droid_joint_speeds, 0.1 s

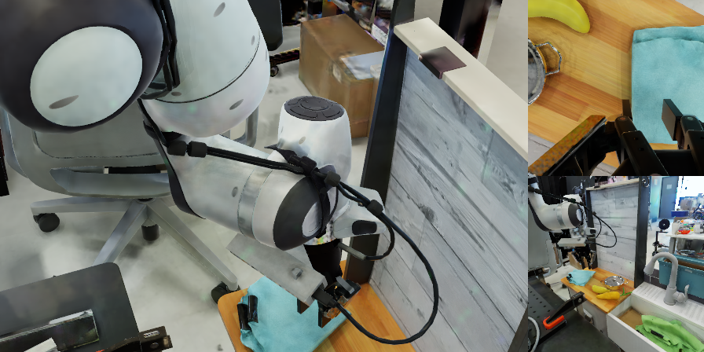R joints 9 50 8 -108 -25 157 9, 573 182 80, 3 -5 -100, -46 88 -6, 31. Camera 296 -405 886, 25 72 -65, 95 -33 0

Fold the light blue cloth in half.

[0.00, 0.00, 0.00, 0.00, 0.00, 0.00, 0.00, 0.62]
